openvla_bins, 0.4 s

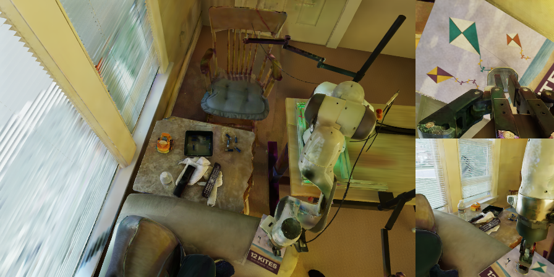R 297 478 1223, 2 48 87, 2 87 -48, 13. Camera 1494, 0 -46 -89

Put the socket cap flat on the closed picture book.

128 128 128 128 128 128 0
